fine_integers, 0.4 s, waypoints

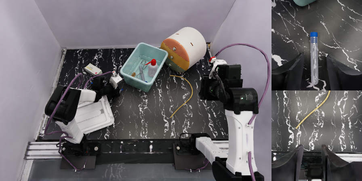R 178 -297 314, 66 1 -75, 1 -100 0, 32. L 353 128 19, 49 -64 -59, -79 -61 1, 39. Camera -179 -1 949, 50 1 -86, 0 -100 -1
17797,-29728,31355,-29374,-95,-11005,3240,35295,12811,1895,22339,-10983,11257,3853

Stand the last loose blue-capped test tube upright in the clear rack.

17796,-29728,31355,-29374,-95,-11006,3294,35262,12978,1619,22366,-10996,11211,0
